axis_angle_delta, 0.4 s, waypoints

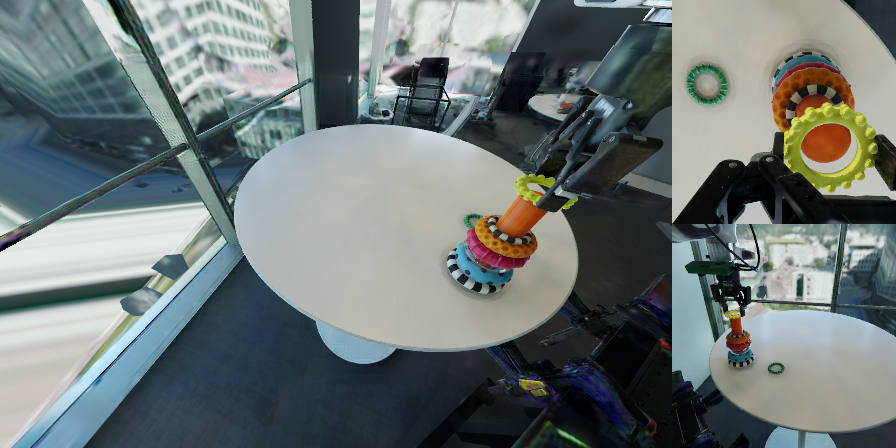R 411 110 207, 0 0 -100, -54 84 0, 66. Camera 346 470 378, 60 -34 -72, -48 -88 1

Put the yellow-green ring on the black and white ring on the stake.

position: 0.1 -0.1 -1.2; rotation: -0.10 0.99 -0.02 2.1; gripper: 2.6
